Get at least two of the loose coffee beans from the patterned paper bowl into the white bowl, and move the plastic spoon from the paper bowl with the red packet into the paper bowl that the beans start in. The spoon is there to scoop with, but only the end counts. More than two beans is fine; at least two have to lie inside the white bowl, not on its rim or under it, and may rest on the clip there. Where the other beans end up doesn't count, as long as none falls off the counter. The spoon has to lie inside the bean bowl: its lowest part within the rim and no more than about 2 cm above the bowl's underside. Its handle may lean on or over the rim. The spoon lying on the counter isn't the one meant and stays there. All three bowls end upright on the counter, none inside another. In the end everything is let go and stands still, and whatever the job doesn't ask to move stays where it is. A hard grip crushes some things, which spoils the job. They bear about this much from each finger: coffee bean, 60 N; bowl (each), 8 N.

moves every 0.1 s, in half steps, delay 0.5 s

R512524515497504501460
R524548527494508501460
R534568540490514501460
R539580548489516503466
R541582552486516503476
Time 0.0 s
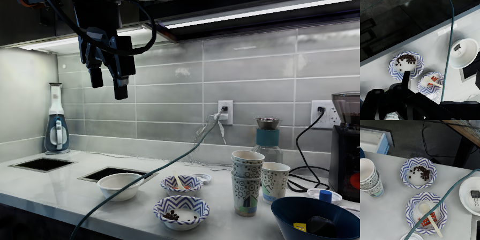C505 R466499353497594535430473567088e361442275

R532560539491512504487
R534558540492514502500
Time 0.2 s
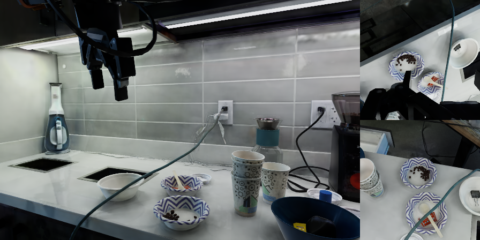C505 R467501354498594534431474567075e362442276

R536560541492516502500
R540566546490518501500
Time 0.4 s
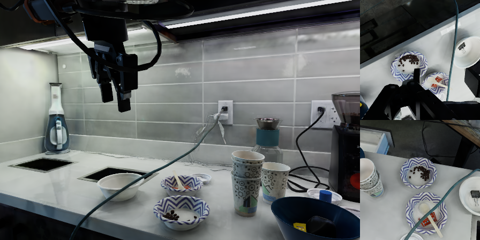C505 R469506356498595533433475570059e364440278

R530554538492514502500
R532558539489514503500
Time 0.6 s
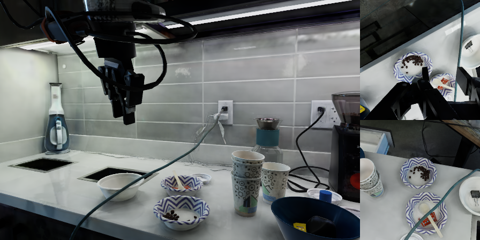C505 R471512359499596529436477573042e367438281

R537560539489516503500
R542566545487520501500
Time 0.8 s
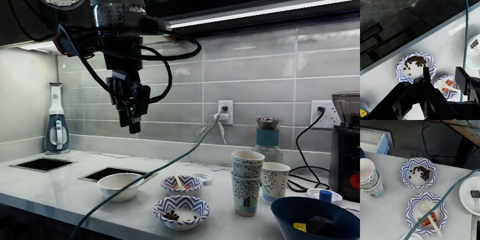C505 R474517362499596527439478576041e372435285

R537548535487516501500
R542552535487514501500
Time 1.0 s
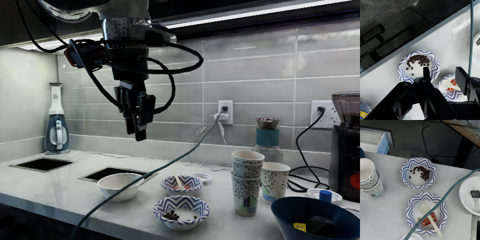C505 R476522366500597524442480579041e376434288

R549556535486516500500
R553564540484518499500
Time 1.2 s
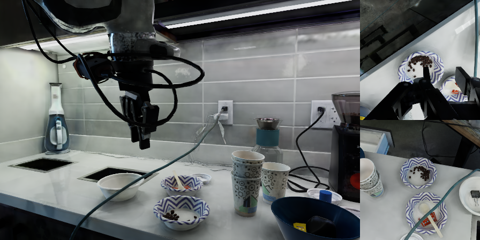C505 R477526367500597523444481580041e378433291

R546552531486514500500
R547556534486514500500
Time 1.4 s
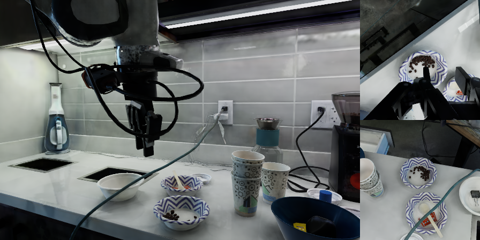C505 R479531370500598521447482583041e382432295

R550560536486516500500
R555566539486518500500
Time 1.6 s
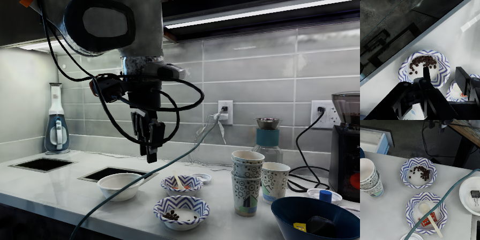C505 R481535373500598518450484585041e387431298

R547554534488514500500
R549558535488512500500
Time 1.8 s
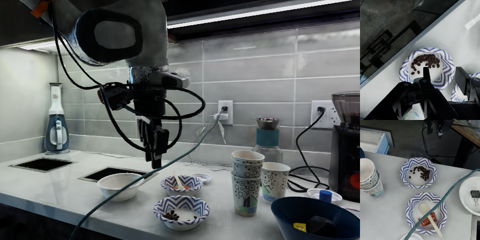C505 R483540376500599515454487588041e391431302

R549556535488512500500
R549554535488512500500
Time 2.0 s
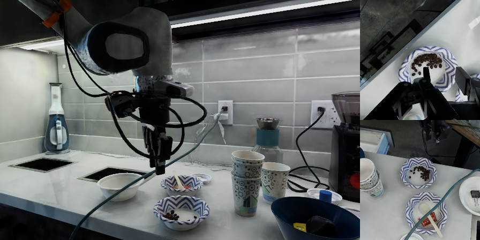C505 R485544378500599513457489589041e396431306

R544550535491512499500
R537538528493508500500
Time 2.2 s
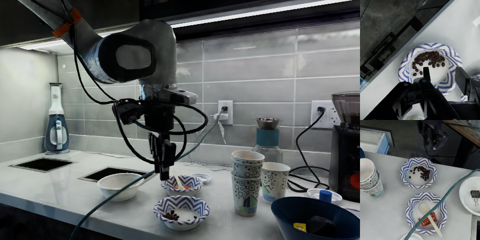C505 R488549381500600510461491591041e401431311

R532530525494508499500
R529522521494506499500
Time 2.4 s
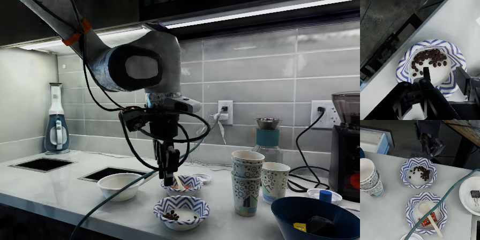C505 R490553383500600507463493593041e406433314

R526518519495506497500
R523516517495504497500
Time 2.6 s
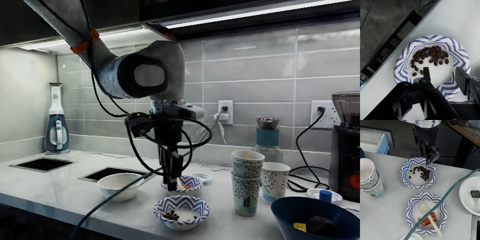C505 R493559386500600505467496594041e411434319

R520514517495504497500
R518514516
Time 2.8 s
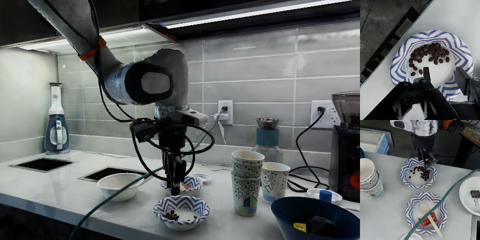C505 R494561387499600504468496595041e414436321

R518512516496504500500
R517512515
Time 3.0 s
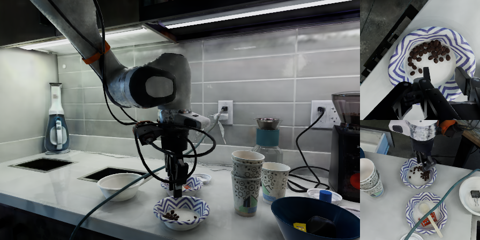C505 R495563388499600503469497595041e416437322

R516508512
R512504510
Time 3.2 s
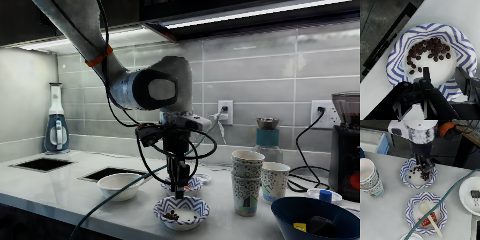C505 R497565389499600502470498596041e418438324

R509498508
R507496507
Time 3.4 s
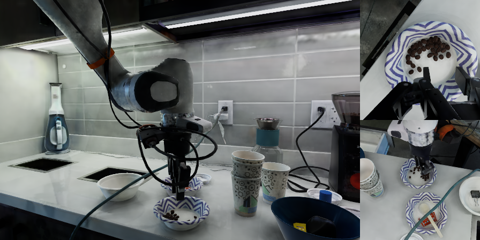C505 R497566390499600501471498596041e419438325

R507496504
R505496503
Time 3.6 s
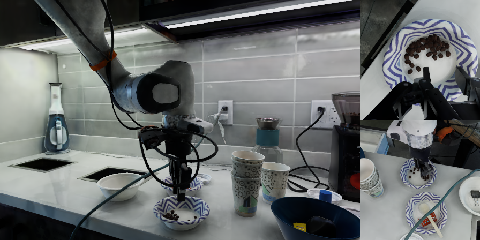C505 R498567390499600501472498596041e420439325

hold
hold
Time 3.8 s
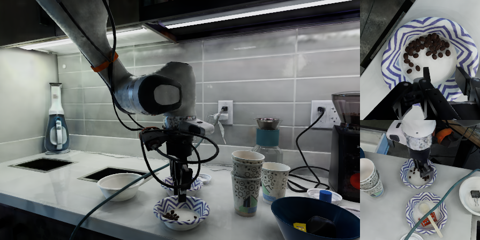C505 R498567391499600501472499596041e421439326

hold
hold
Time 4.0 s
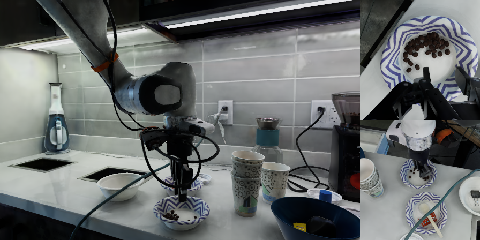C505 R499567391499600501472499596041e421439326

hold
hold
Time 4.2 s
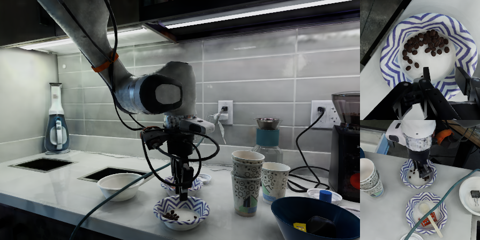C505 R499567392500600501472499596041e421439326

hold
R500522500500502500489
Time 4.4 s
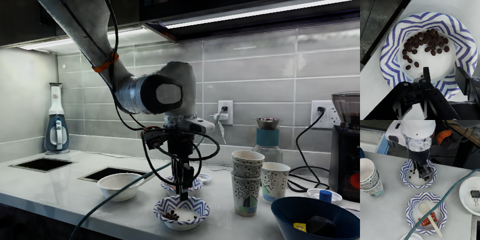C505 R499567392500600500472500596041e421439326

R502544501500506500489
R503562502501508498491
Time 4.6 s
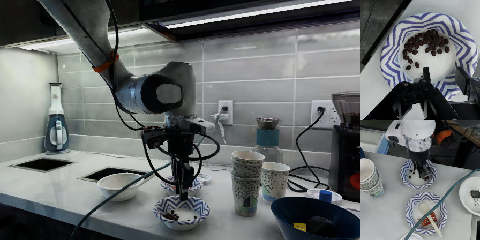C505 R499567392500600500472500596041e421439326

R507568504502510497500
R507554504502506497500
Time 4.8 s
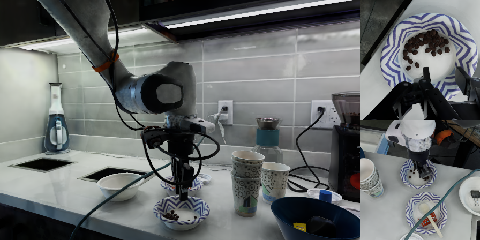C505 R499567392500600500472500596041e421440326

R508542503
R508534503
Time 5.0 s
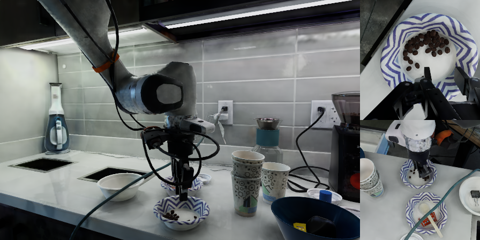C505 R499568391499600499473500596029e422440327

R508526503
R509522501
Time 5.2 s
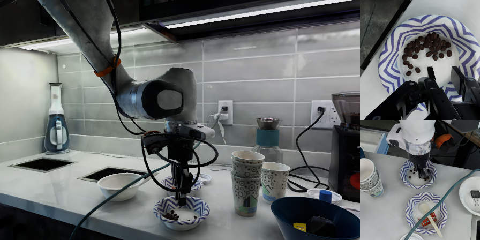C505 R499572391498600499475501597030e423441328

R509514501
R509508501
